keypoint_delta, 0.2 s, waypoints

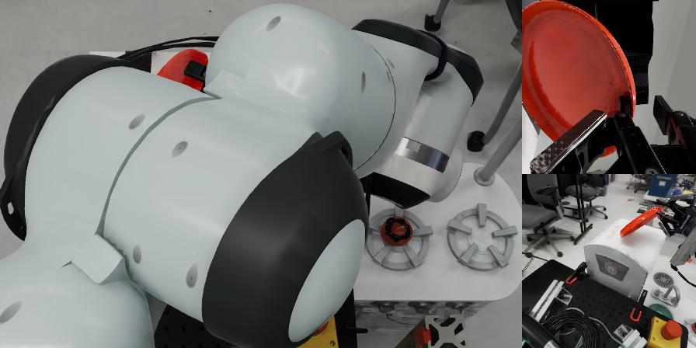R -85 653 445, -93 -11 36, 12 -99 -1, 30. Camera 808, 0 90 43, 100 0 0

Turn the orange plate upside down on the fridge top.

R547536490499515502499493499
